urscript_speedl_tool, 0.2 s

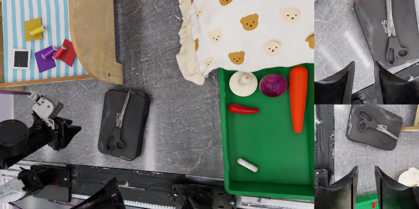R -234 414 -198, -60 77 23, -11 -37 92, 29. L -414 496 -63, 26 87 42, 87 -2 -49, 32. Camera 675, -29 96 0, 96 29 0

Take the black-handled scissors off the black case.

speedl(in_tool([0.000, 0.000, 0.000, 0.00, 0.00, 0.00]), a=5) # right
rq_move(168) # right
speedl(in_tool([-0.080, 0.111, 0.018, 0.13, -0.10, -0.27]), a=5) # left
rq_move(157) # left
